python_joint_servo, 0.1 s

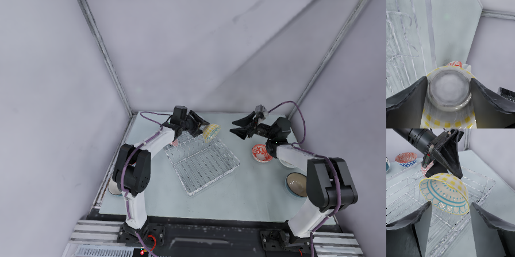R joints 8 104 61 54 -64 11, 426 -99 259, 32 94 9, 95 -32 0, 47. L joints -19 112 86 -8 20 -69, 478 42 189, 62 -59 -51, 27 -44 85, 54. Camera -83 70 830, 65 3 -76, 4 -100 -1
right.servo_j([0.132, 1.808, 1.070, 0.935, -1.114, 0.187])
right.gripper.move(0.047)
left.servo_j([-0.335, 1.949, 1.493, -0.140, 0.352, -1.203])
left.gripper.move(0.054)

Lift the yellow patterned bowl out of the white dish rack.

right.gripper.move(0.046)
left.servo_j([-0.321, 1.828, 1.322, 0.127, 0.533, -1.504])
left.gripper.move(0.037)
